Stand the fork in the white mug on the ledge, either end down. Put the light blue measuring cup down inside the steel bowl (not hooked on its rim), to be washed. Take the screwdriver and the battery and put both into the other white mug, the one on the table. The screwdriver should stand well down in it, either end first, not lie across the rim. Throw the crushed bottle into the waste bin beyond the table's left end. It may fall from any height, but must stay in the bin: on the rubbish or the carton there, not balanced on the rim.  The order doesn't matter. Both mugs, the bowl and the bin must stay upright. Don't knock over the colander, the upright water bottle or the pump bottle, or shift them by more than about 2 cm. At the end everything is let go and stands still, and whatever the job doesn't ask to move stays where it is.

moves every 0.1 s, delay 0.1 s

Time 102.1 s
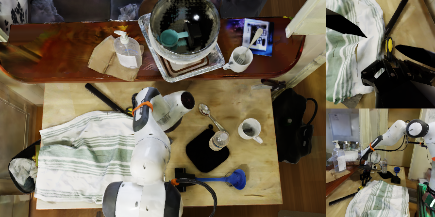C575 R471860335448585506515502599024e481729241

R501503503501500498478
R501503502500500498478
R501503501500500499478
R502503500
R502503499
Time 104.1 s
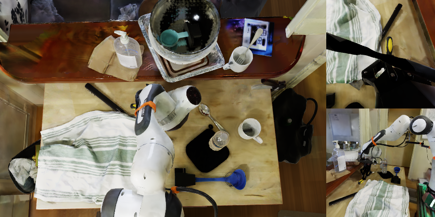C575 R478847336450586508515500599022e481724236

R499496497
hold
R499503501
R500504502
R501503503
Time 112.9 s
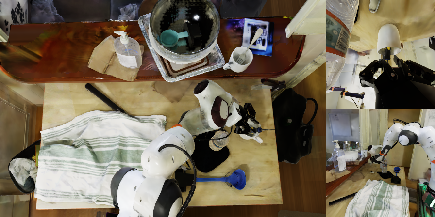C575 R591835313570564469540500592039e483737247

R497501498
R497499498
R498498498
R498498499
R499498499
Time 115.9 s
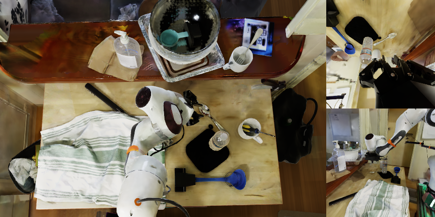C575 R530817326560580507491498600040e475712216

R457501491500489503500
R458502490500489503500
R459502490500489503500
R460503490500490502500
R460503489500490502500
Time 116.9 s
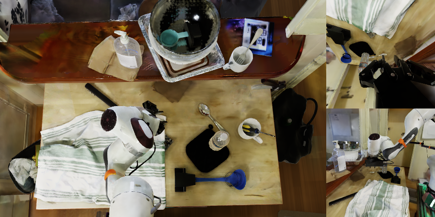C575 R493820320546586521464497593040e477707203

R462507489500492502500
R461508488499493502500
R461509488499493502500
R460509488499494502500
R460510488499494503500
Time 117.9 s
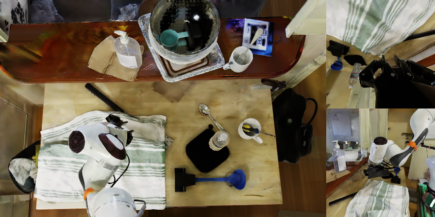C575 R458826311534590529442496581040e475706199

R458510490498495503500
R458510491498494503500
R458511491497494503500
R458512492497494503500
R458513494497493503500
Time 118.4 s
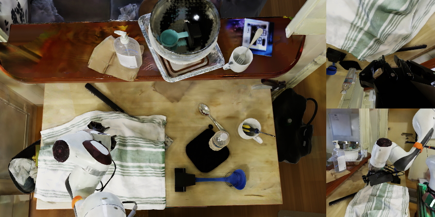C575 R440827306527591531434494575040e472706198

R457515495496493502500
R457516496496493502500
R455515497496494502500
R454514500496494502500
R453513501496494502500
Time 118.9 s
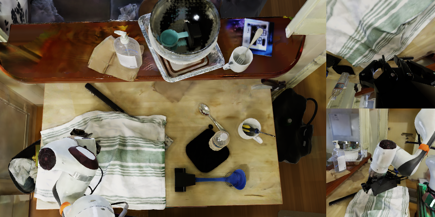C575 R423830300519593531426493567040e469706199

R452513502496493502500
R452514502497493502500
R452514502497493501500
R452515502496493501500
R451514503496493501500
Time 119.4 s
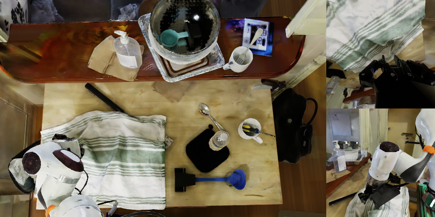C575 R405831296512595530419492557040e464708201

R450514503496493502500
R450514504496493502500
R449514503495493501500
R449514504495493501500
R449514504495493501500
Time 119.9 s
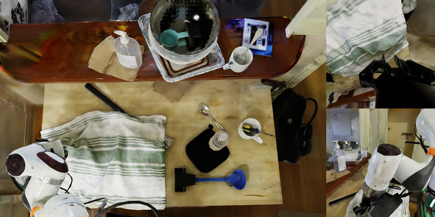C575 R387832293505596527412491547040e457710204

R449514503495493500500
R451514503495493500500
R465514504495496499500
R469514505495497498500
R473513505495497498500
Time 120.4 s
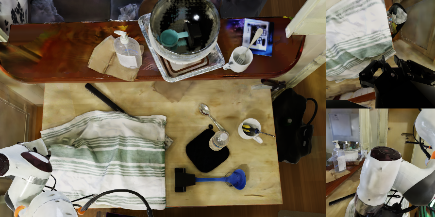C575 R370832291499597525408489537040e451713208

R473512505496497498500
R475513504496498498500
R479513504496499498500
R483513504496500498500
R487513505496500498500
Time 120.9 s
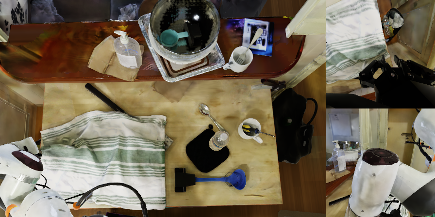C575 R361833291496597523406489531040e447716211

R490513505496500498500
R491513504496501498500
R491513504496501498500
R490512504496501497500
R492512504497501497500
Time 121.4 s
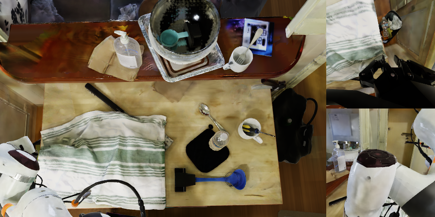C575 R357833290495598521405489529040e445717212

R495513505497502497500
R498513505497502498500
R499513505497502497500
R500513505497502498500
R500513505497503498500
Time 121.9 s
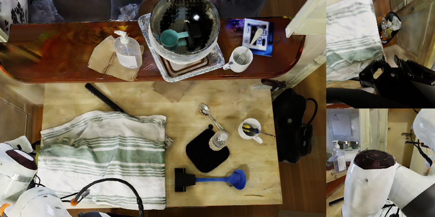C575 R355833290495598521404489528040e444718213

R499511505498502498500
R500508505
R500504504
R501500502
R501498500
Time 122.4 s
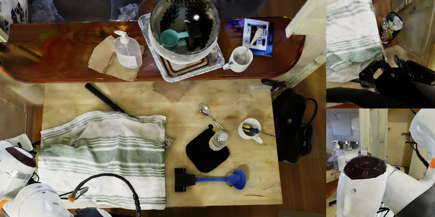C575 R355836292497598519405492529040e442720215

R501497499
R501498498
R502498498
R502498498
R502498498
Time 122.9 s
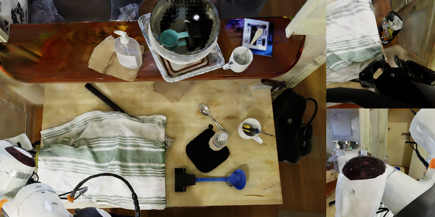C575 R355836292497598519405492529040e441720215

R502498498
R502498498
R502499499
R491508496
R479517493502500499500
R468526492
R462535493504499499500
R460542498505498500500
R460545502506497500500
R462548503506496501500
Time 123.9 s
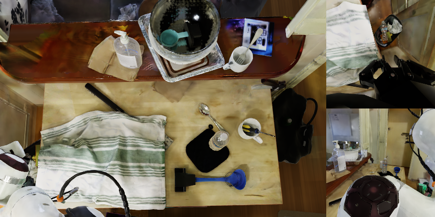C575 R346843285498598519404493527040e435724215

R464549503506495501500
R465549502506495501500
R468550500506495500500
R469551498505495500500
R471552497505495500500
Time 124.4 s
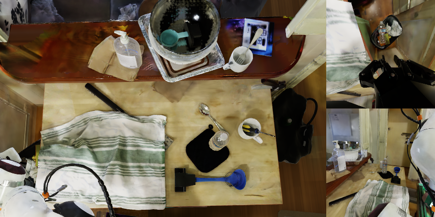C575 R337859282498597523402494519040e426733217

R473552495505495499500
R475553494505496499500
R476553493505496498500
R478553491505497498500
R480554490505497497500
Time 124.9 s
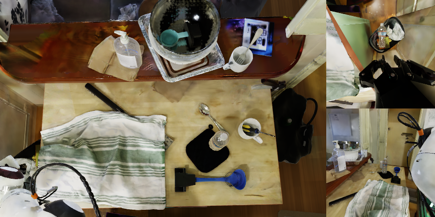C575 R331875277501597525401498513040e417744217

R482554490505498497500
R484554488505499496500
R486554488505500496500
R488554487505500495500
R490553486505501494500
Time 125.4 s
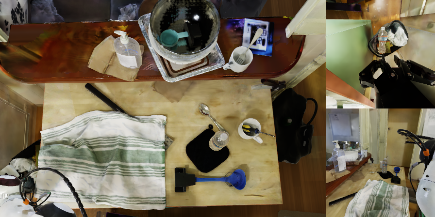C575 R328892269506596527401504510040e409756215

R492553485506502494500
R493553484506502494500
R494553484507502495500
R496553483508503496500
R497553483509503496500
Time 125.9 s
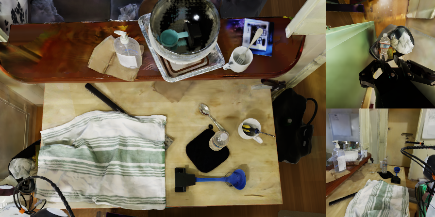C575 R327908261515594530401512512040e402769209

R499553482510503497500
R499553481510502498500
R500552481511502499500
R502552482513500501500
R503549483514499503500
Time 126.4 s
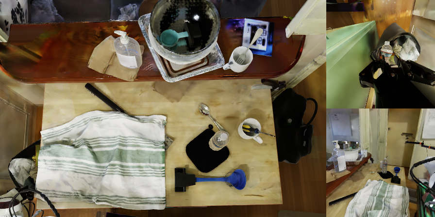C575 R328923251520590538402515516040e398782201

R503545485514498504500
R502541487512497505500
R499530493508497505500
R499527495507496506500
R499524497506496507500
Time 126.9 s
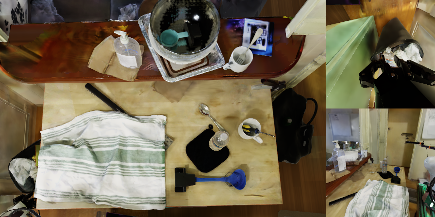C575 R331934245519584550402512516040e396792192

R501524496506495507500
R503524494506495506500
R505524492505496505500
R506522492505496505500
R506521492504496505500
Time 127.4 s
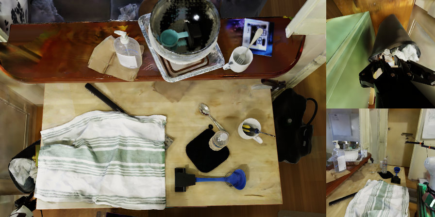C575 R330938244512581557401506513040e396796187

R507521493504496505500
R507520494503496504500
R507518495501497503500
R506516496500498502500
R506514497
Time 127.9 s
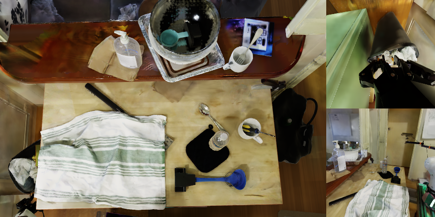C575 R330940243508579561401502511040e397798183

R505513498
R505513497
R505513497
R505510498
R502506499
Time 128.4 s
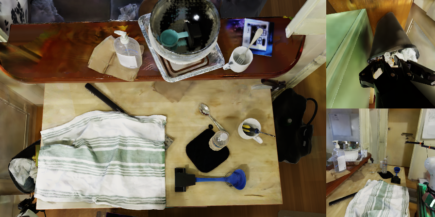C575 R331943242507579562400501509040e397799183

hold
hold
R498498500
R498498499
R498498499
R499499499
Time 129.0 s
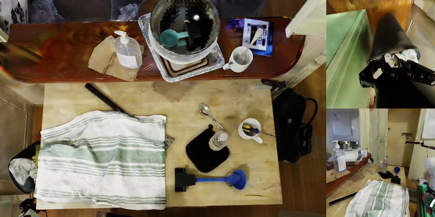C575 R332944242506579561400500509040e397800183

hold
hold
hold
hold
hold
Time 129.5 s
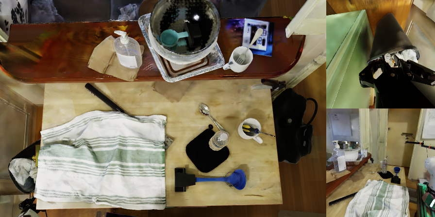C575 R331944242506579561400500509040e397800184

hold
R501507506503499499487
R501516512505499499487
R502522519507498499477
R501527524508498500486
R499522528507498500487
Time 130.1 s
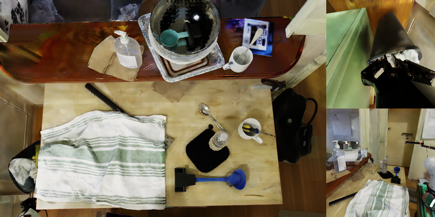C575 R332946244507578563400501509022e397803185

R498516529506498501500
R496509529505498501500
R496505529505498501500e507517517
R496503528504498500500e506515518
R498504527503499500500
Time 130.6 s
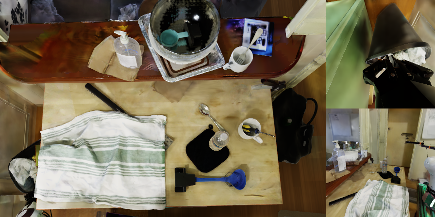C575 R333949254506574566400501508014e399810189

R499505526
R500506523503499500500
R500507516
R499508510502498499500
R499507504502498499500
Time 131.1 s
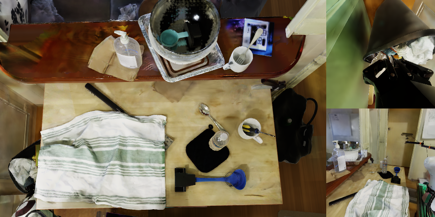C575 R333949264506574567400500510014e401811195

R498506502502497499500
R496490485500500497500
R493474469497503494500
R490455462491505492513e487449497
R489441460486507490513e487434504
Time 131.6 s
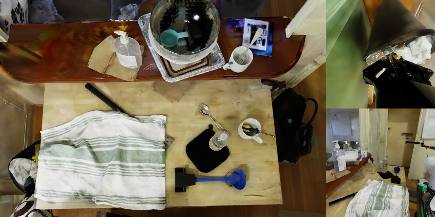C575 R331947261507574567401500511015e400809196

R492431477480507490534
R496429495475507490526
R503431513475504494537
R508436522477502497529
R513440525481499500533
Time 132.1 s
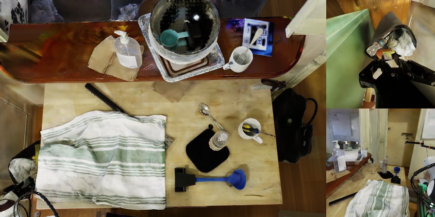C575 R322921259516586549402509516047e399788203

R515444522483498502525
R516444518485498505522
R516444517486498508514
R519443516488499510511
R522442516490499511506
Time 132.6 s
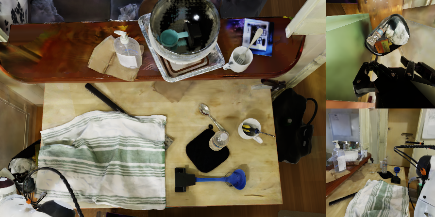C575 R321897273509593535401505512083e406767217

R521461506492500508500
R519480496494500504500
R515497488495500501500
R510507485496500500500
R508509488496500500500
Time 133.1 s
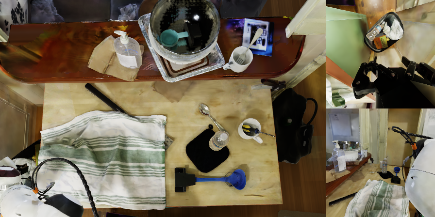C575 R325883279500595530401497511088e414753222

R507508492497501500500
R506504496
R504501500
R502499502
R501498502
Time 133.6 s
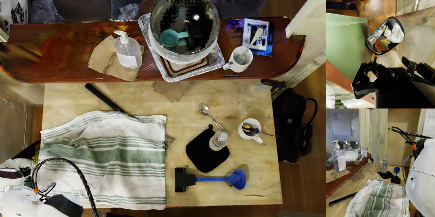C575 R327885276500596527401497512088e414753221

hold
hold
hold
hold
hold
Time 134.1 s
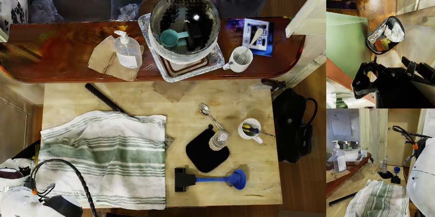C575 R327885276501596528401497512088e413752221

hold
hold
hold
hold
hold
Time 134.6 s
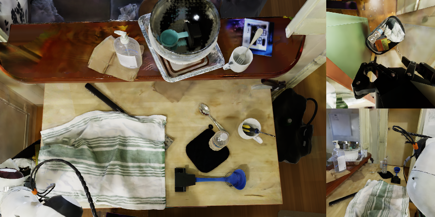C575 R327885276501596528401497512088e413752221

hold
hold
hold
hold
hold
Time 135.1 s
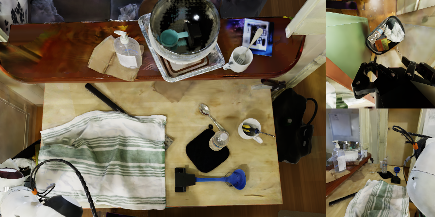C575 R327885276501596528401497512088e413752221

done
